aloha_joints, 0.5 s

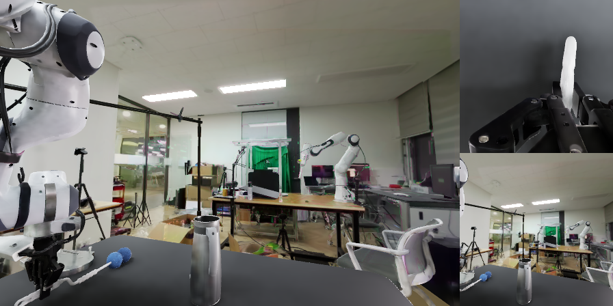R joints 28 44 15 -120 -36 163 67, 384 398 29, 4 0 -100, -10 100 0, 14. Camera 83 -318 386, 91 41 9, 41 -91 1
[0.483, 0.776, 0.257, -2.094, -0.632, 2.838, 1.165, 0.16]

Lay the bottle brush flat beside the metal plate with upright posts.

[0.521, 0.813, 0.221, -2.058, -0.642, 2.856, 1.208, 0.00]
